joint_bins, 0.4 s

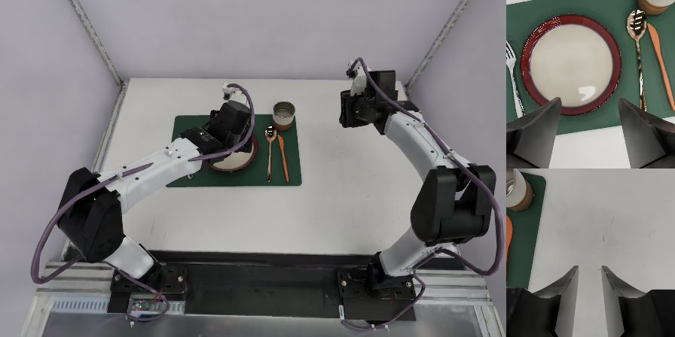R joints 6 96 76 -24 -5 -5, 448 -247 167, 71 16 -69, 23 -97 0, 28. L joints -40 91 69 -19 -25 -20, 368 83 170, 79 -10 -61, -13 -99 -1, 60. Camera -117 17 853, 49 1 -87, 2 -100 -1

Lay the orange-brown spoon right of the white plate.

128 128 128 128 128 128 83 128 128 128 128 128 128 177
